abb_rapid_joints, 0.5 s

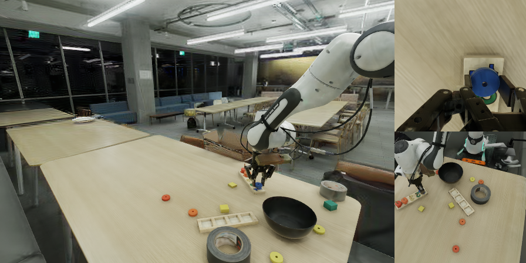R joints -7 22 -13 -121 7 146 13, 555 -200 38, 3 -2 -100, 61 79 0, 36. Camera 189 554 508, 69 -68 -26, -71 -71 -1
MoveAbsJ [-6.8,22.0,-13.0,-121.4,7.3,145.9,12.8], vmax, fine, tool0;
g_MoveTo 35.8;

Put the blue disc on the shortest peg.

MoveAbsJ [-6.9,22.1,-12.9,-120.3,7.4,143.0,12.9], vmax, fine, tool0;
g_MoveTo 19.8;
